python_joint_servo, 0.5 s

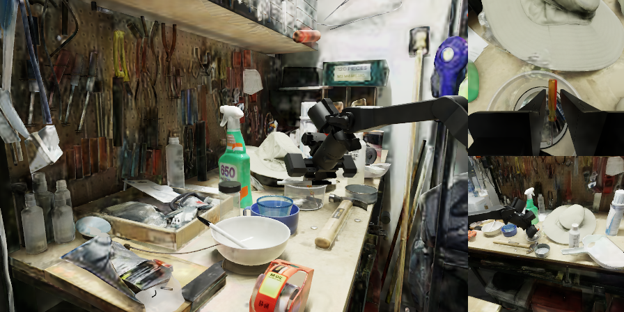R joints -33 142 132 -37 7 15, 529 -365 62, 50 -47 -72, -74 -66 -8, 19. Camera 323 474 290, 45 -87 -19, -89 -46 -1
arm.servo_j([-0.570, 2.471, 2.306, -0.653, 0.127, 0.253])
arm.gripper.move(0.019)

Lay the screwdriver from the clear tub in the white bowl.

arm.servo_j([-0.570, 2.483, 2.317, -0.651, 0.123, 0.248])
arm.gripper.move(0.000)
